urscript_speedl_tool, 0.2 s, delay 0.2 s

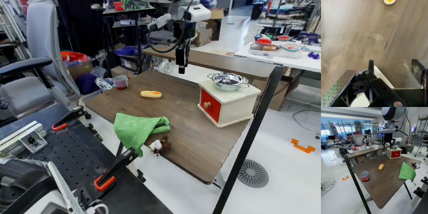R 71 255 597, 0 100 1, 29 -1 96, 60. Camera 408, -4 59 81, 100 6 0

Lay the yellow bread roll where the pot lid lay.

speedl(in_tool([0.137, 0.025, 0.049, -0.02, -0.01, -0.08]), a=5)
rq_move(81)
